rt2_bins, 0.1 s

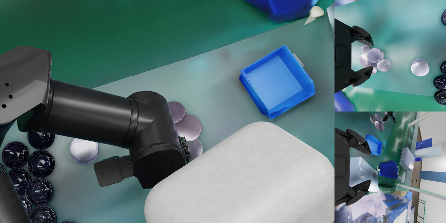R 259 -455 216, 75 28 -60, 37 -93 1, 92. L 233 20 36, 16 -8 -98, 99 -3 17, 75. Camera 143 50 1091, 15 -5 -99, -32 -95 0

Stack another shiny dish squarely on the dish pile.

0 128 128 128 128 128 128 0 128 128 126 128 129 129 48
